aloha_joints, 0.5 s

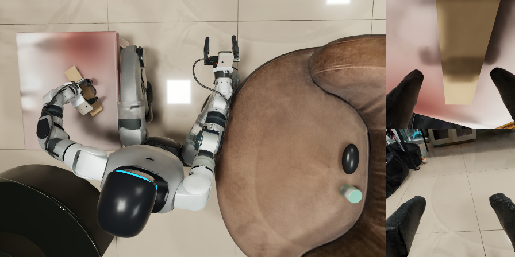R joints -37 -2 -7 63 4 -15 19, 438 -86 439, 91 35 -24, 32 -94 -14, 74. L joints 1 58 -19 37 76 -42 -22, 133 367 324, 10 9 -99, -76 65 -2, 74. Camera 286 -86 1546, -14 0 -99, 30 -95 -4
[0.025, 1.007, -0.333, 0.648, 1.325, -0.731, -0.385, 1.00, -0.641, -0.039, -0.117, 1.099, 0.073, -0.255, 0.327, 1.00]

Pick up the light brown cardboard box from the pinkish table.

[-0.098, 0.919, -0.438, 0.893, 1.474, -0.714, -0.227, 0.47, -0.641, -0.039, -0.117, 1.099, 0.073, -0.255, 0.327, 1.00]
